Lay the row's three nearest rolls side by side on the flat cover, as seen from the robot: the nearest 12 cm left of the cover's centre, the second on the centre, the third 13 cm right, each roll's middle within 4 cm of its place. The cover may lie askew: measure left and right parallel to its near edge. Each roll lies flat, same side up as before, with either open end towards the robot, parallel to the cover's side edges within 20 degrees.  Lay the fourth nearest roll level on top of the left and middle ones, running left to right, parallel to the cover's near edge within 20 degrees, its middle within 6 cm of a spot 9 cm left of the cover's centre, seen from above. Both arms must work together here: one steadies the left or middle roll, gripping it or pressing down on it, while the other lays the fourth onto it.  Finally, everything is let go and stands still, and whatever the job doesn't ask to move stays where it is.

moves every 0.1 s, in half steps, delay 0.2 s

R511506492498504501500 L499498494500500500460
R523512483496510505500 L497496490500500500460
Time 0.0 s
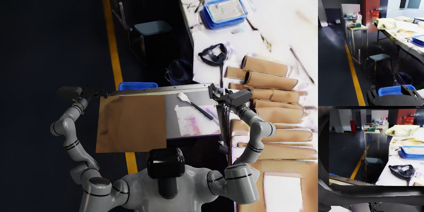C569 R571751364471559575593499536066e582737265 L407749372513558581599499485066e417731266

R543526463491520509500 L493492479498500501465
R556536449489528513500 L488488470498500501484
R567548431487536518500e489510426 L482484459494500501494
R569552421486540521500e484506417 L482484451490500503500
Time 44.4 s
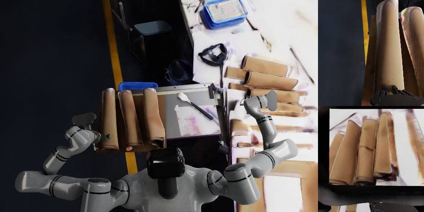C569 R623786360529590533497535406065e608708281 L422768308502598521599495513019e385698253

R585516492507518459500
R581522499507518459500
R568538513506512469500
R563550520504508482500
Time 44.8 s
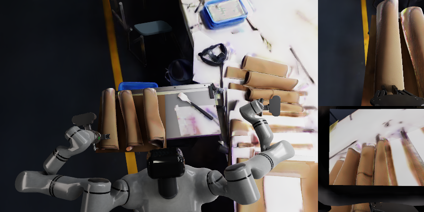C569 R643787357556577532495541409065e606712280 L422768308502598521599495513019e385698253

R538548523501502493500
R517542523
R503532521e476490536
R500524516e482488533
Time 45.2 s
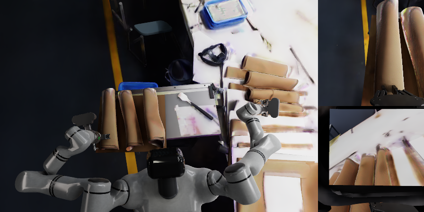C569 R654796360566569530495543410065e598716286 L422768308502598521599495513019e385698253

R500508513503500501460
R498502505503500501460
R496504497500500500460
R497506495498500501460
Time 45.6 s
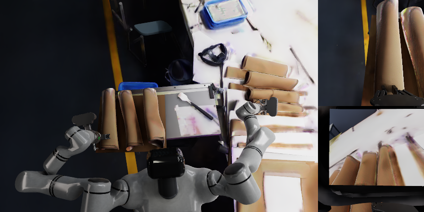C569 R655799363566568531497544410053e594715291 L422768308502598521599495513019e385698253

R497506495498500501460
R497506495499502503460
R497492495
R498478496
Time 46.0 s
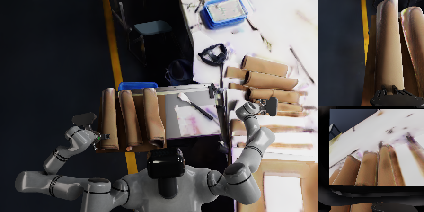C569 R655799363566568531497544410051e595715291 L422768308502598521599495513019e385698253

R504440498
R509408500
R516388500e557436487
R517386498e550432491
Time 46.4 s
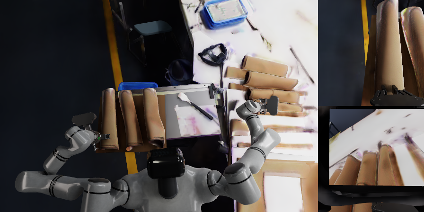C569 R652793363564570531496543410051e599712289 L422768308502598521599495513019e385698253

R517408502
R514436501
R508472498
R508484502
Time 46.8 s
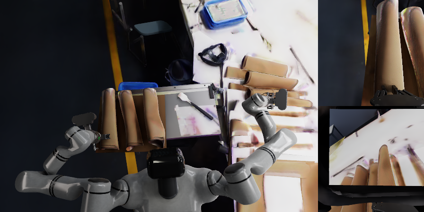C569 R654775363565570530496543410051e607702287 L422768308502598521599495513019e385698253

R505494502
R505492502
R505492502
R505492502
R504494503
R503496501
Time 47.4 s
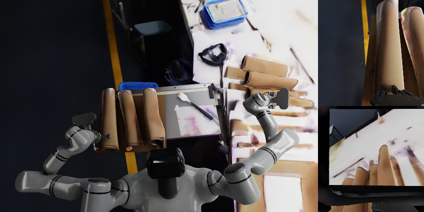C569 R654773362565570530495543410051e608701287 L422768308502598521599495513019e385698253

hold
hold
hold
hold
